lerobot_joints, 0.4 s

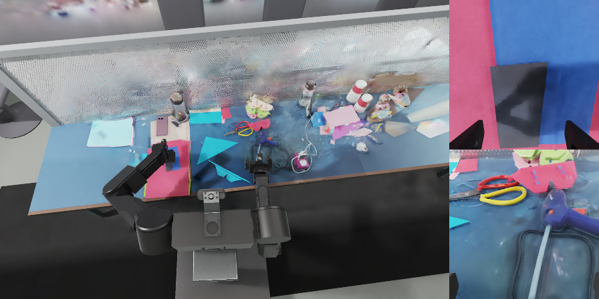R joints 3 5 -2 -105 -5 0 33, 450 -232 83, 94 -1 -35, 0 -100 1, 100. L joints 48 -41 -65 83 72 42 -77, 464 278 37, 0 -5 -100, 10 -99 5, 62. Camera -165 -48 1314, 48 0 -88, -4 -100 -2
{"right_j1.pos": 3.2, "right_j2.pos": 4.8, "right_j3.pos": -1.6, "right_j4.pos": -105.1, "right_j5.pos": -4.6, "right_j6.pos": -0.2, "right_j7.pos": 32.6, "right_grip.pos": 100, "left_j1.pos": 48.5, "left_j2.pos": -40.8, "left_j3.pos": -64.9, "left_j4.pos": 83.0, "left_j5.pos": 71.9, "left_j6.pos": 41.9, "left_j7.pos": -76.9, "left_grip.pos": 62}

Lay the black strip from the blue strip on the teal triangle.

{"right_j1.pos": 3.2, "right_j2.pos": 4.8, "right_j3.pos": -1.6, "right_j4.pos": -105.1, "right_j5.pos": -4.6, "right_j6.pos": -0.2, "right_j7.pos": 32.6, "right_grip.pos": 99, "left_j1.pos": 49.3, "left_j2.pos": -40.7, "left_j3.pos": -67.8, "left_j4.pos": 81.8, "left_j5.pos": 73.3, "left_j6.pos": 41.8, "left_j7.pos": -74.4, "left_grip.pos": 62}
